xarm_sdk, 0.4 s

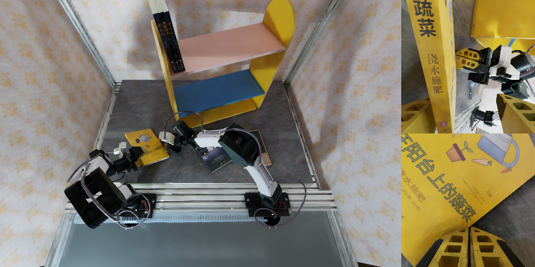R 271 183 12, 0 78 -63, 100 -2 -3, 0. L 195 266 91, 57 -72 -39, 25 -30 92, 62. Camera -112 1 854, 48 0 -87, -1 -100 0
right.set_servo_cartesian([270.8, 183.5, 12.4, -177.7, -51.3, 86.9])
right.set_gripper_position(0)
left.set_servo_cartesian([194.9, 265.7, 91.2, 113.0, 0.9, 38.5])
left.set_gripper_position(571)

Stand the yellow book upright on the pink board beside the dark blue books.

right.set_servo_cartesian([257.7, 167.0, -6.8, -175.2, -46.1, 84.1])
left.set_servo_cartesian([221.0, 246.9, 126.6, 109.4, 1.9, 38.9])
left.set_gripper_position(444)
